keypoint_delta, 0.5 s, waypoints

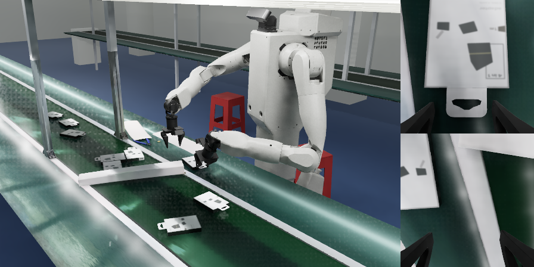R -142 775 1948, 5 99 -9, -91 1 -41, 70. L 11 844 1846, -25 84 48, 89 1 46, 59. Camera 879, 0 34 94, 100 0 0

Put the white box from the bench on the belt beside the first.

R500500500504500502496500498 L500515503490499496509500506
